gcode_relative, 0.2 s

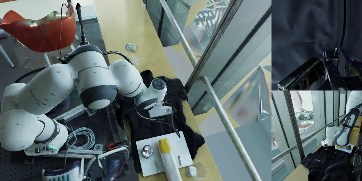R 575 65 28, -1 -1 -100, -100 2 1, 19. Camera 361 -319 1133, 11 44 -89, 97 -25 0

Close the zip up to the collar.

G91 G1 X-0.9 Y39.1 Z0.3 A0.0 B0.0 C0.0 S0.1
